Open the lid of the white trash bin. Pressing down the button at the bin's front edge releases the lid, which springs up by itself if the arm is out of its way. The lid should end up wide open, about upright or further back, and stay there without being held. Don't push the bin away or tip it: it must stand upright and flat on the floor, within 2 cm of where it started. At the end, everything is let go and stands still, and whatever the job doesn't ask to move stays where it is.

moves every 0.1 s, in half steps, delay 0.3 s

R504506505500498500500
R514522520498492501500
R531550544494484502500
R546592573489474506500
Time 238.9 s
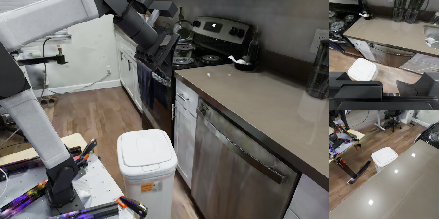C528 R500550404558567546562501421074

R558644598483464511500
R558694617478452515500
R549724622479444512500
R536736621484438508500
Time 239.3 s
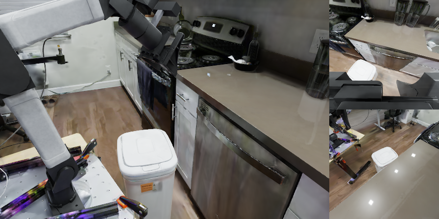C528 R504553409558565549565499424074

R517746615489434504500
R499754607492432503500
R476758592496430501500
R456756572499430503500
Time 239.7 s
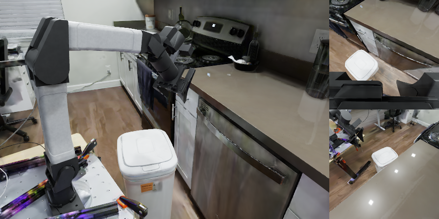C528 R512586426539576552582497442074

R435744550501432502500
R424724530504436500500
R416698514506440500500
R413670502509446501500
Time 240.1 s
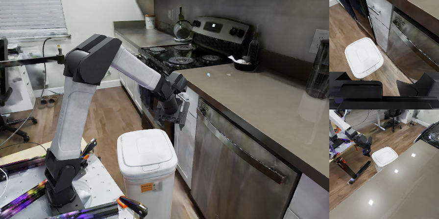C528 R508625437518580557596499471074

R419640494509454501500
R430608490509462501500
R445576490507472502500
R461548493505482502500
